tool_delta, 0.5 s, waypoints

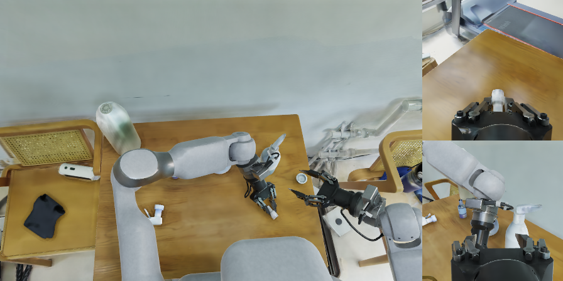R 260 978 307, -73 46 51, 57 0 82, 69. L 216 1181 250, 42 72 -55, -80 1 -60, 21. Camera 1198, 0 91 41, 100 0 0

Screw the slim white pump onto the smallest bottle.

R496496514502507502501 L499519450500484510479
